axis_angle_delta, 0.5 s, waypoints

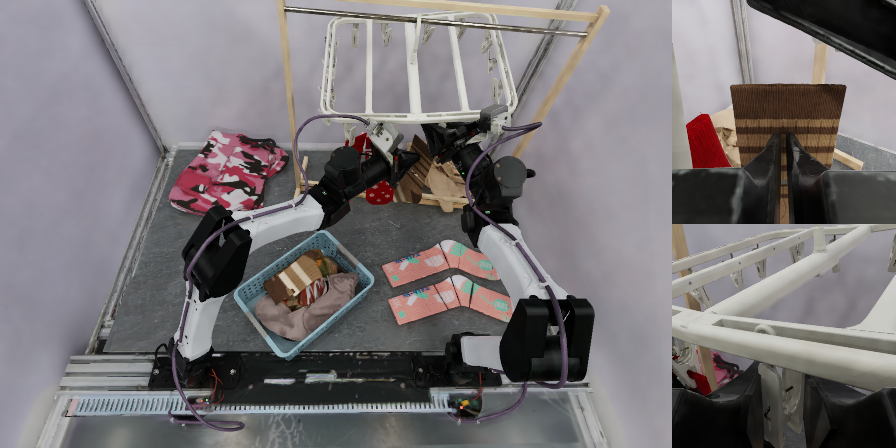R 401 -215 412, 79 47 39, 52 -86 -1, 21. L 393 -196 323, 49 -85 20, -87 -50 0, 3. Camera -193 1 891, 57 -2 -82, -1 -100 2

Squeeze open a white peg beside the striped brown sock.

right position: 0.0 0.0 -0.3; rotation: -0.73 0.68 0.01 0.6; gripper: 0.0
left position: 0.0 0.1 0.3; rotation: -0.69 -0.70 0.19 0.4; gripper: 0.0
